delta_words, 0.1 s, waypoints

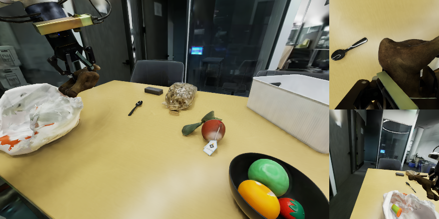R -297 125 497, 21 97 10, -67 22 -71, 56. Camera 340, -1 46 89, 100 2 0

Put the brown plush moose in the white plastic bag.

R left 59 up 24 near 14 tipaway 9 cw 22 tipright 4 close 40
